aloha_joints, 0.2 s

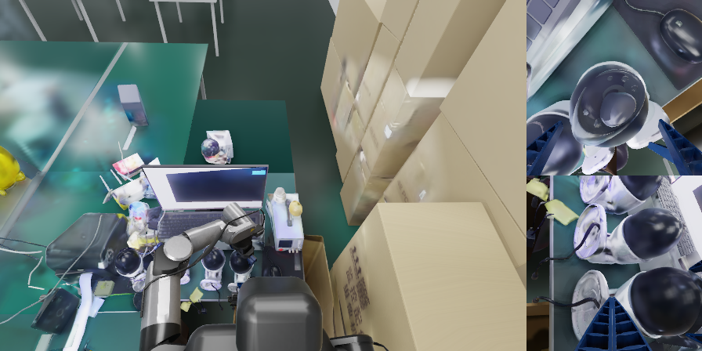R joints -8 -23 49 -112 0 42 -125, 330 68 110, 57 57 -60, 78 -13 61, 0. L joints -90 30 -87 -63 -85 -72 -97, 435 64 157, -1 0 -100, -71 -71 0, 101. Camera -54 15 1294, 63 -4 -77, -3 -100 3
[-1.577, 0.520, -1.523, -1.099, -1.477, -1.253, -1.696, 1.00, -0.134, -0.395, 0.851, -1.955, 0.000, 0.735, -2.186, 0.00]

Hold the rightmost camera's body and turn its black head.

[-1.569, 0.513, -1.527, -1.090, -1.482, -1.244, -1.693, 1.00, -0.130, -0.397, 0.853, -1.948, 0.003, 0.730, -2.187, 0.00]
